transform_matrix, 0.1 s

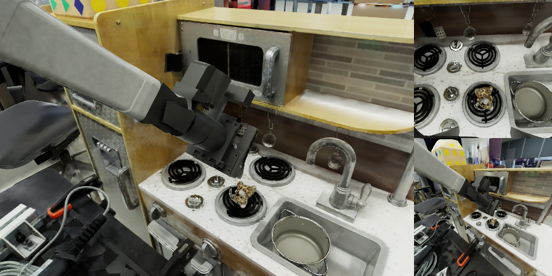R 553 -44 170, 71 -1 -71, -2 -100 -1, 73. Camera 202 -324 543, 61 57 -55, 66 -75 -5
matrix: 0.705 -0.023 0.709 0.553 -0.022 -1.000 -0.011 -0.044 0.709 -0.008 -0.705 0.170; gripper: 0.073

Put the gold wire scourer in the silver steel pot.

matrix: 0.728 -0.006 0.685 0.585 -0.005 -1.000 -0.002 -0.050 0.685 -0.002 -0.728 0.111
